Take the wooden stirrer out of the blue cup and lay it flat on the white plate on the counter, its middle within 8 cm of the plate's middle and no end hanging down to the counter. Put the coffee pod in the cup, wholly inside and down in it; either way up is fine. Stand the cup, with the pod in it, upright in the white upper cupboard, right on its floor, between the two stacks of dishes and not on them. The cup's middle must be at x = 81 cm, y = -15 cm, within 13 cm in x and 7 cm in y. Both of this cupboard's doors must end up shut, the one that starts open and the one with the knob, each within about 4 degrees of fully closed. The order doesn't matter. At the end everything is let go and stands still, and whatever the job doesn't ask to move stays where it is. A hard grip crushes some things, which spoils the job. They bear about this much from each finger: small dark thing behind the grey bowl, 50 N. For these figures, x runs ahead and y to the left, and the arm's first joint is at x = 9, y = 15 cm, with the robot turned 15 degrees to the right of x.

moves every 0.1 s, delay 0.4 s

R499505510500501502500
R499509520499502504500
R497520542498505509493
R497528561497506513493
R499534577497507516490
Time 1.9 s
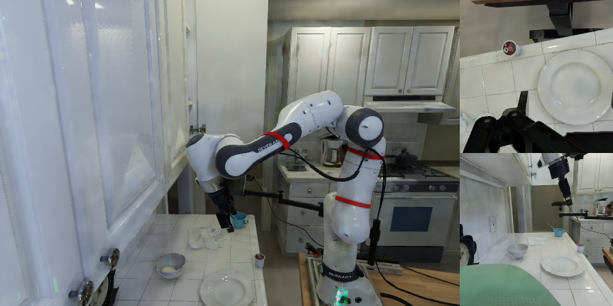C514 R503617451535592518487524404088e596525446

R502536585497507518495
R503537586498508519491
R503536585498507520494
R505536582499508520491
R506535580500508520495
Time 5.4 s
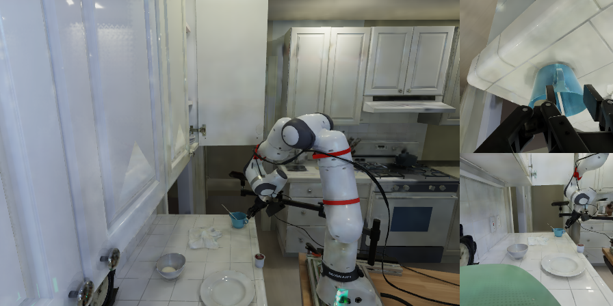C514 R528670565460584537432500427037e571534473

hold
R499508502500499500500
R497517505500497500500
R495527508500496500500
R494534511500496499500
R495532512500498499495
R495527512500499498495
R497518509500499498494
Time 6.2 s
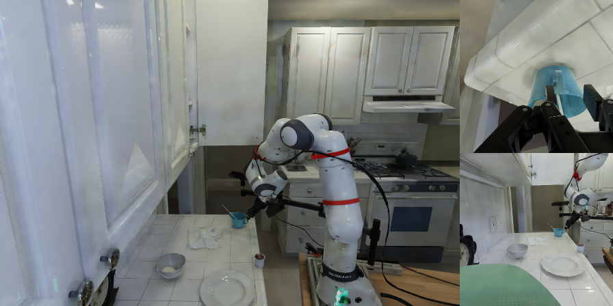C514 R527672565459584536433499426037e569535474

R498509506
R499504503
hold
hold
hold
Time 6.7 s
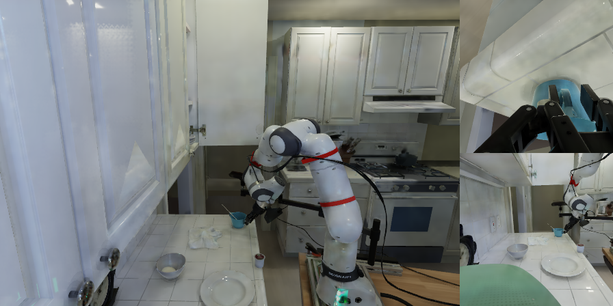C514 R525681568458584535436500423030e561541477

hold
hold
hold
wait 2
R499499499
hold
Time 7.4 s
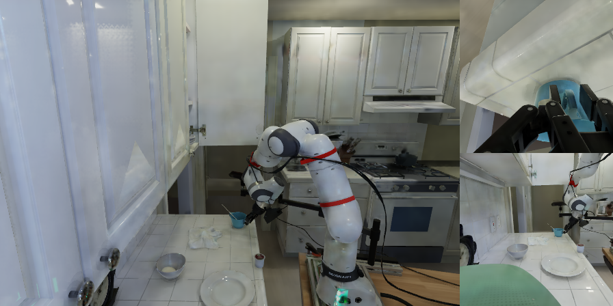C514 R525682569459584535436500424029e560542478

hold
R500499500501500500493
R500498500501500500493
R500498500500501500473
R500497500500501500477
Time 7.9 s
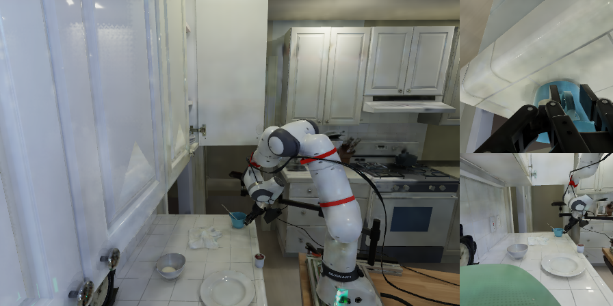C514 R524682569459584535436500423029e560542478

R500497500500501500481
R500498500500501500491
R500498500500501500491
R500498500500501500491
R500498500
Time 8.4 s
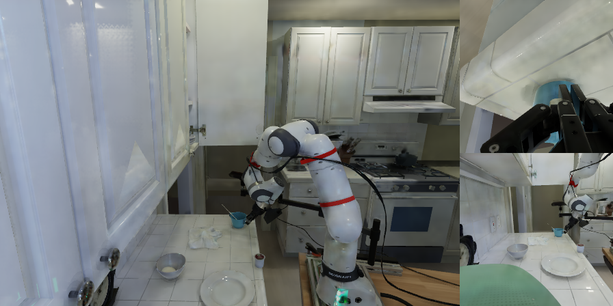C514 R524682569459584535436500423009e560542478

R500498500
R500498500
R500498500
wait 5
R499491496
R498481494
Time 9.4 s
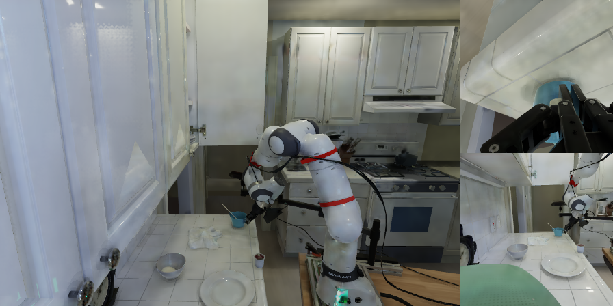C514 R524681569459584535435500424009e560541478

R492469485500498500491
R488461476499495500491
R480466458499490501491
R475474443499485501491
R471486431499481501491
R470494425499478499491
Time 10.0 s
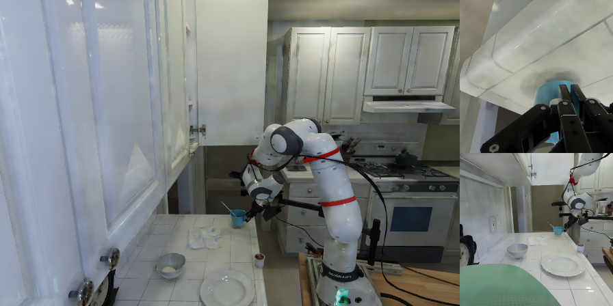C514 R523677569460584536434501425009e563539476

R470498424499476499491
R469500425500475499491
R469499427500475499491
R469499428501475499491
R469499429501476499491
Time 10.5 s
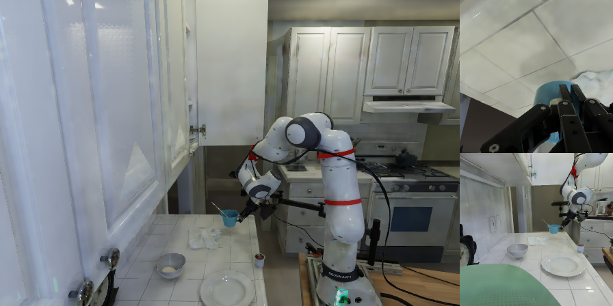C514 R512669549453583528447499415009e572532468

R470499430501476499491
R474504438501479499491
R478508446501481499491
R485519459501487499491
R490529469501491500491
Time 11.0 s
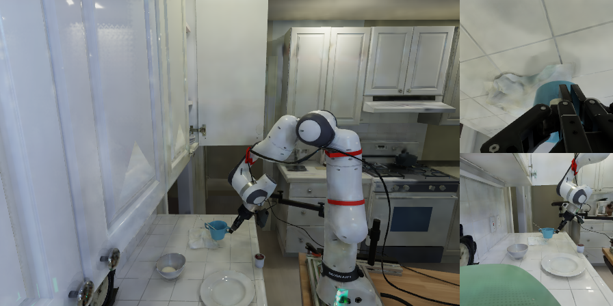C514 R498669522447584514472499404009e575530462

R494534480501495500491
R495535489500496499491
R493531497500497500491
R492526502
R492519503
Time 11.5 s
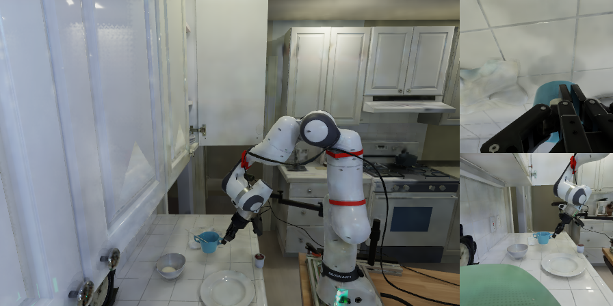C514 R491671503446584506488499401009e574530458

R493513504
R493509505
R494506505
R494506504
R496506504
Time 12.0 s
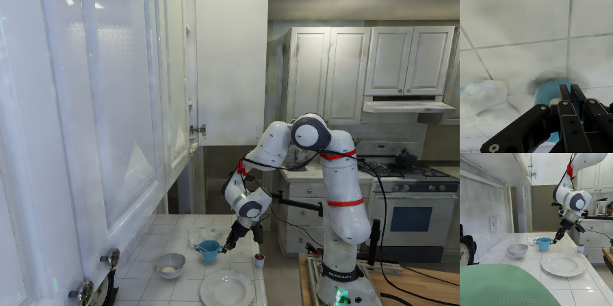C514 R492679501447585505490499401009e567532459

R498505504
R499503502
hold
hold
R500499498
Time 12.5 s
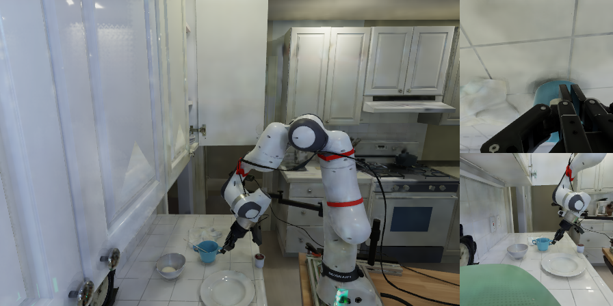C514 R490681501446584504491499400009e565533459

R501498499
hold
R501499500
hold
hold
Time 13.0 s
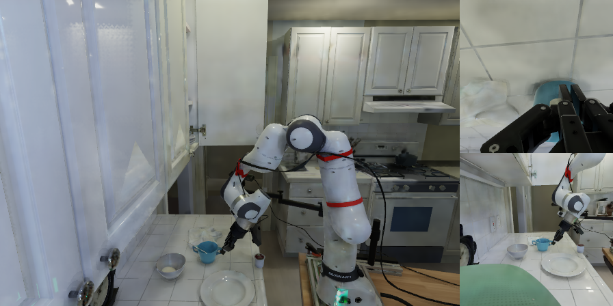C514 R490681502446584504492500400009e564534459

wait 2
R501499499500500500514
R502499499500500500513
R502499499500500500513
R502499499
R504488499500500500507
R507477498500500500507
R503462498500498500512
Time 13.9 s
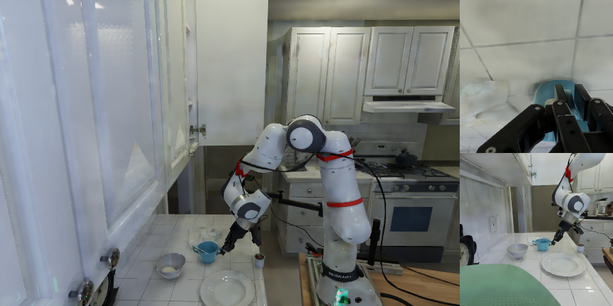C514 R490681502446584504491500400020e564534459

R499451497500496500508
R476448496500492502506
R457450494500489503500
R442458494500487503500
R432467495500486503500
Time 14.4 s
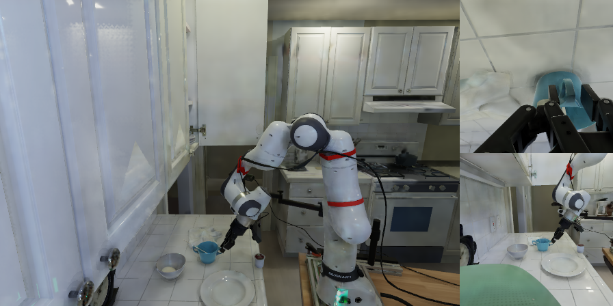C514 R489676503445583504492500400034e568532459

R436486496499489502500
R444504498499491500500
R460521500499495498500
R472530500499497496500
R482527500499498496500
